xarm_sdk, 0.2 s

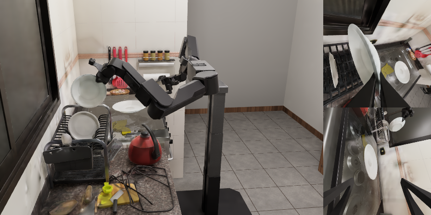R 316 -389 187, 75 64 -17, 29 -9 95, 99. L 699 180 408, 55 -59 -59, -37 -81 46, 7. Base. Camera 529 1860 858, -9 -93 -34, -99 10 0
right.set_servo_cartesian([316.4, -388.9, 187.2, 100.2, -14.8, 127.8])
right.set_gripper_position(840)
left.set_servo_cartesian([698.5, 179.8, 407.8, 142.3, -41.8, 2.5])
left.set_gripper_position(56)
base.move(0.0, 0.0, 0.0)

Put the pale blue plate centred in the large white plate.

right.set_servo_cartesian([316.3, -389.0, 187.3, 100.3, -14.8, 127.7])
right.set_gripper_position(850)
left.set_servo_cartesian([681.9, 159.0, 407.8, 146.6, -44.9, -3.3])
left.set_gripper_position(0)
